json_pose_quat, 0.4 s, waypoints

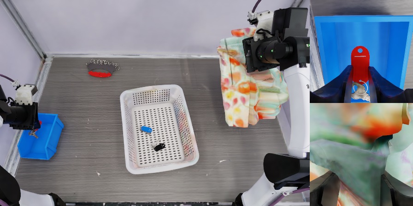R 431 -336 328, 68 -8 -73, 15 -96 24, 44. L 310 446 107, 44 -5 -90, -8 -100 1, 21. Camera -11 -2 841, 49 -1 -87, 0 -100 1
{"right": {"position": [0.431, -0.336, 0.328], "rotation": [0.085, 0.923, 0.113, 0.357], "gripper": 0.044}, "left": {"position": [0.310, 0.446, 0.107], "rotation": [0.016, 0.973, -0.036, 0.226], "gripper": 0.021}}

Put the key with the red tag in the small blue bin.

{"right": {"gripper": 0.000}, "left": {"position": [0.314, 0.441, 0.046], "rotation": [0.013, 0.971, -0.037, 0.235], "gripper": 0.014}}
